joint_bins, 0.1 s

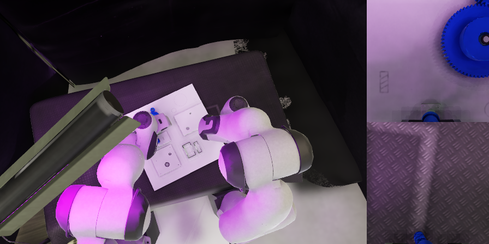R joints 0 19 -9 -154 21 173 9, 382 -340 29, 0 0 -100, 13 -99 0, 27. L joints -33 26 3 -136 -4 161 12, 437 10 38, 0 0 -100, 13 -99 0, 13. Camera 194 -61 1257, 20 -7 -98, -32 -95 0

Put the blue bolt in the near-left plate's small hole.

128 128 128 128 128 128 128 90 128 128 128 128 128 128 128 0
